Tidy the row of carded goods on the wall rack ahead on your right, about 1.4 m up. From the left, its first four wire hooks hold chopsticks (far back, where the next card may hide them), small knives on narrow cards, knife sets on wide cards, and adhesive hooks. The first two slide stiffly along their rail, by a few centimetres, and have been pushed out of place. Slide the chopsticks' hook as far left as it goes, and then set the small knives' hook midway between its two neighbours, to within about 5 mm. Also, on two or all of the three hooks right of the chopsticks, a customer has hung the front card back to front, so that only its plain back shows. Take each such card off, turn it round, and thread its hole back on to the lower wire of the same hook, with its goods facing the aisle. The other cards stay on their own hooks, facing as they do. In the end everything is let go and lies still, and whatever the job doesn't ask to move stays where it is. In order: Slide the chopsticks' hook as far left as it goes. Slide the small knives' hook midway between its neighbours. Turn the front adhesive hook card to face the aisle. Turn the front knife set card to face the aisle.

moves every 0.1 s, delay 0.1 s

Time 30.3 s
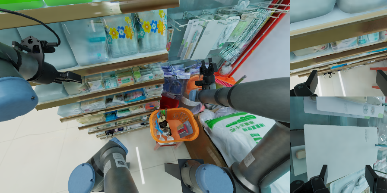C556 R609612400481436574516423438060 L415586326499588548600501501088

R496523515
R499511506
R499506503
R500503500
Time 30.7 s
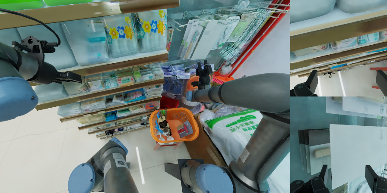C556 R608617404481436574516423438060 L415586326499588548600501501088

R500503500
R500503500
R500503500
R500502500
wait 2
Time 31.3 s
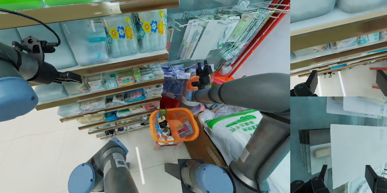C556 R608618404481436575516423438060 L415586326499588548600501501088

hold
R500499502
R499496504
R499490510
R498484514
R497481516
R496482515
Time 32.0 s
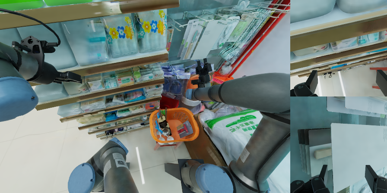C556 R608615408482436575516423438060 L415586326499588548600501501088

R497485513
R498487510
R499491503
R500493497502500500500
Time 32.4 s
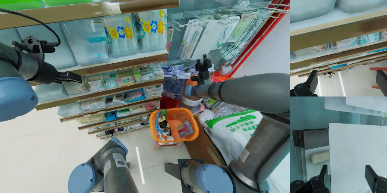C556 R607611412482436575516423438060 L415586326499588548600501501088

R503496488504500500500
R504498483505500501500
R507500476507500502500
R507499472509500503500
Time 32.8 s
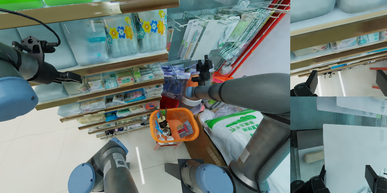C556 R608610406482432571517427434060 L415586326499588548600501501088

R508501472511500503488
R507503475511500503488
R506504479511500503474
R505504481511500503484
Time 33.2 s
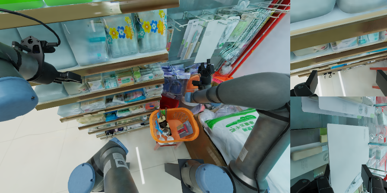C556 R610611397485422561519438424048 L415586326499588548600501501088

R505503484511500503471
R504502485511500502483
R504498486511500502472
R503497487511500503485
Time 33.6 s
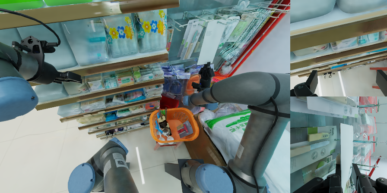C556 R612612391488414549520449416018 L415586326499588548600501501088

R502497491509500503482
R501498494506500502494
R501498497503500500495
R500498499
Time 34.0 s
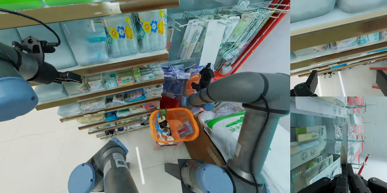C556 R612611388490410542522457412003 L415586326499588548600501501088

R500499500
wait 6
R500499499
R499499498500500501498
R497499491502500503498
R495499485503500505498
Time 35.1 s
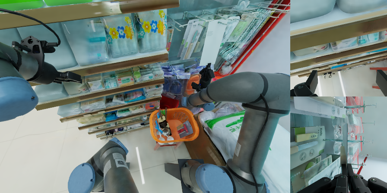C556 R612611387491409541522458412003 L415586326499588548600501501088

R493500481504500507498
R493502482504500507498
R494500484503500506498
R495499487502501504498
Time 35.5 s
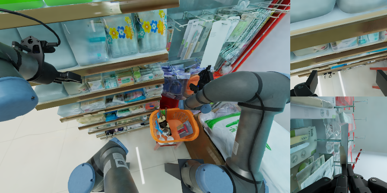C556 R610611380499407536525465410003 L415586326499588548600501501088

R497498489501501503498
R498496488502500502498
R498498483503499504498
R495500478504498507498
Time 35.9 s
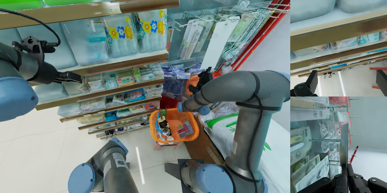C556 R609610376502406534526468409003 L415586326499588548600501501088

R492507477505479515498
R490513479506461521498
R493511488507445522498
R496506495507443520498
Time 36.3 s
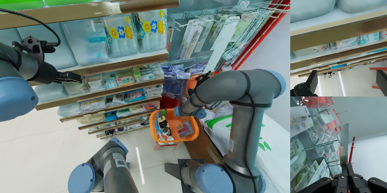C556 R606613368511405529566485426003 L415586326499588548600501501088

R500502501507442518498
R500501501507442518498
R500501501507442517498
R500501501507442517498
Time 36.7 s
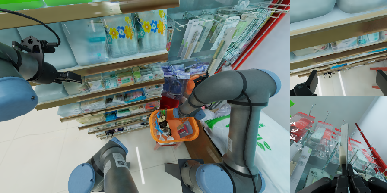C556 R606613368511405529599510493003 L415586326499588548600501501088

R499501501507442517498
R499501501507442518498
R500501501508442518498
R500501501508442518498
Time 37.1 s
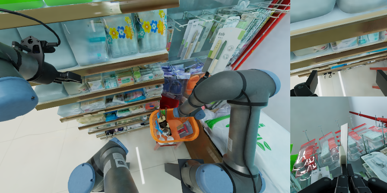C556 R606613368512405528573527563003 L415586326499588548600501501088

R499501501507442518498
R499501502507442517498
R499497508505449515498
R499492514504455512498
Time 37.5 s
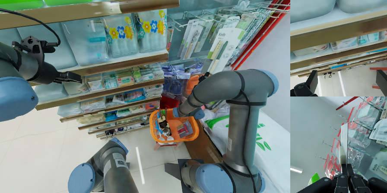C556 R606613369512405528505529596003 L415586326499588548600501501088

R499491514502469507498
R499493510502479505498
R500496504501491502498
R500498501501496501498
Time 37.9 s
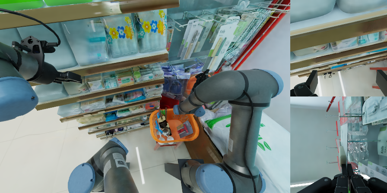C556 R606611374510405530473526593003 L415586326499588548600501501088

hold
hold
hold
hold
